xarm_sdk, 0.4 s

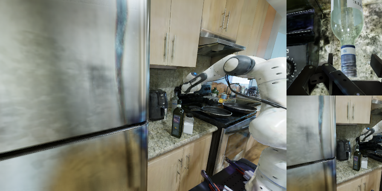R 811 -202 282, 73 -16 -66, 21 98 0, 65. Camera -58 617 484, 91 -37 -21, -38 -93 0
arm.set_servo_cartesian([811.1, -201.8, 282.2, 179.8, 48.6, 167.6])
arm.set_gripper_position(631)

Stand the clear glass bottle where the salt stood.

arm.set_servo_cartesian([847.0, -210.6, 265.4, 180.2, 50.1, 167.9])
arm.set_gripper_position(581)
